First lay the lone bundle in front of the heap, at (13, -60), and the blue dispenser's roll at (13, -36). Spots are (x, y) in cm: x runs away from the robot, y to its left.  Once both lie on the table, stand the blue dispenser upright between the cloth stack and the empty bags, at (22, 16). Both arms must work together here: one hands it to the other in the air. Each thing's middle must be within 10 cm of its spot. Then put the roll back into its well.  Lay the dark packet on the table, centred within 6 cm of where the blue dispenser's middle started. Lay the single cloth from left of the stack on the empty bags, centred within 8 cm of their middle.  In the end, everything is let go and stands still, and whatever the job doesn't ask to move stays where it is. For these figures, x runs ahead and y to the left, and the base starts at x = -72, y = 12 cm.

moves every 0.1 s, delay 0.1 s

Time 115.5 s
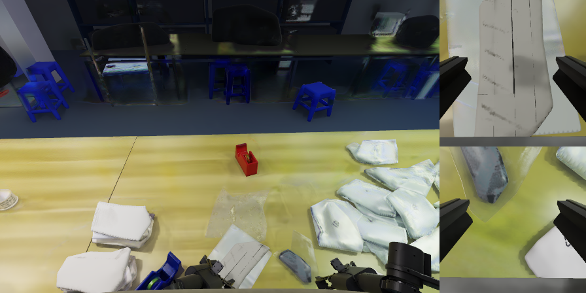C541 R594712316499592538592486536075e656608257 L501719320540583539570500429076e412641243 E500541

L499498498
hold
hold
hold
hold
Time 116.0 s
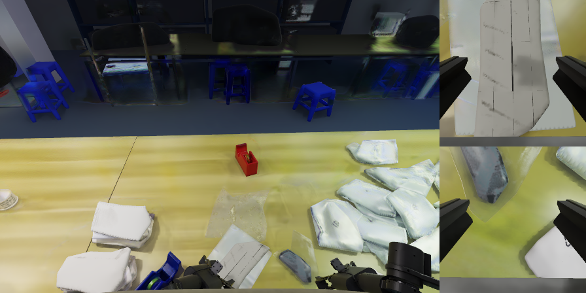C541 R594712316499592538592486536075e656608257 L501718319541583539570499429076e412641241 E500541

hold
hold
hold
hold
hold
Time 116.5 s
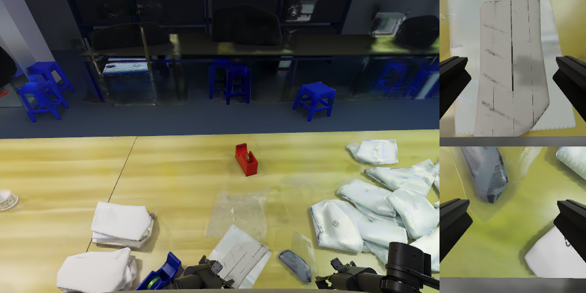C541 R594712316499592538592486536075e656608257 L501718319540583539570499429076e412641241 E500541

hold
hold
hold
hold
hold
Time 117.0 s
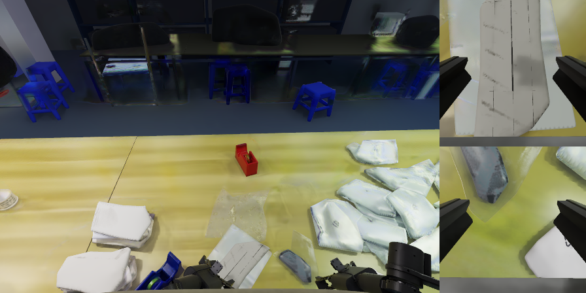C541 R594712316499592538592486536075e656608257 L501718319540583539570499429076e412641241 E500541

done
